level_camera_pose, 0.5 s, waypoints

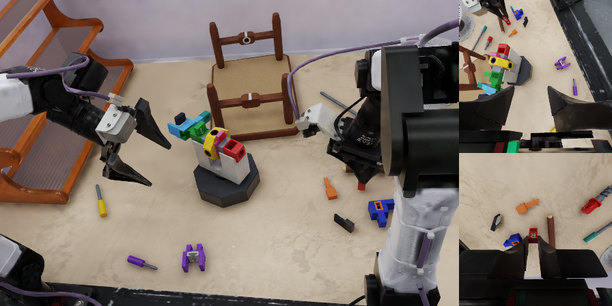R 152 649 518, -32 95 8, 29 1 96, 20. L -223 549 510, 80 55 -24, -42 23 -88, 77. Camera 701, -12 73 68, 99 16 0
R538662379468595508529501596020 L444637378580555476458523412077

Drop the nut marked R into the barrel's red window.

R538657380468594510529500596007
